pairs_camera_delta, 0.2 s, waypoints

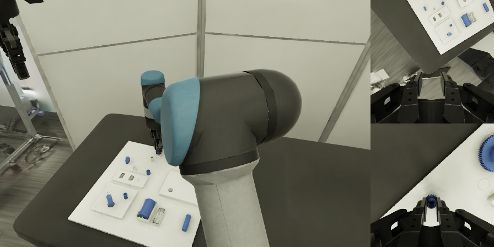R -104 89 974, 0 81 59, 49 51 -71, 14. L -365 -122 560, -1 81 59, 63 46 -62, 30. Camera 700, 0 -80 -60

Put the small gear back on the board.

R: position x=+5 y=-15 z=-16 rotation rx=+0.5 ry=-2.6 rz=-2.0 grip=-14 | L: position x=+0 y=+0 z=+0 grip=+1
